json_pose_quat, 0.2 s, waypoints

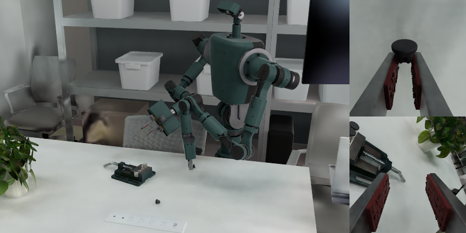R 474 74 171, 89 20 -42, 45 -51 73, 32. L 332 261 57, -10 3 -99, 27 96 0, 11. Camera 947 1738 870, -32 -88 -34, -94 34 0
{"right": {"position": [0.474, 0.074, 0.171], "rotation": [0.189, 0.706, 0.457, 0.506], "gripper": 0.032}, "left": {"position": [0.332, 0.261, 0.057], "rotation": [0.054, -0.135, -0.989, -0.009], "gripper": 0.011}}

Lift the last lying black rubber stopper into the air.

{"right": {"gripper": 0.031}, "left": {"position": [0.337, 0.258, 0.073], "rotation": [0.051, -0.136, -0.989, -0.005], "gripper": 0.004}}
